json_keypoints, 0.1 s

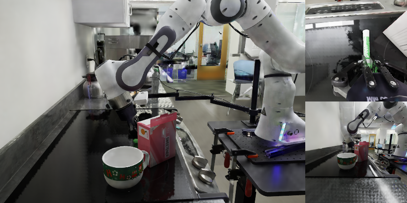R 566 3 13, -43 3 -90, 8 100 0, 16. Camera 581 823 424, -7 -96 -29, -100 7 0
{"arm": {"points": [616.7, -1.3, 121.1, 564.2, -15.6, 12.6, 567.0, 20.6, 12.6]}}

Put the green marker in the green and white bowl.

{"arm": {"points": [627.7, 5.0, 150.4, 576.2, -1.3, 41.7, 577.8, 18.8, 41.7]}}
